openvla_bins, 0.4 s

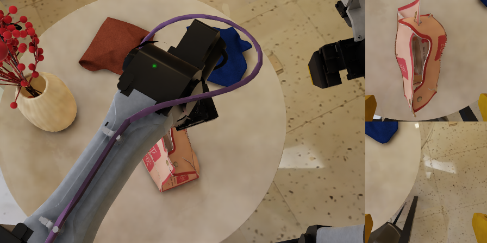R 280 -95 623, -7 6 100, 97 -23 8, 90. L -21 -7 647, -4 15 99, 95 -31 8, 92. Camera 818, 0 -35 -94

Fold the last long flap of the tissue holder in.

128 128 128 128 128 128 249 128 128 128 127 128 128 255
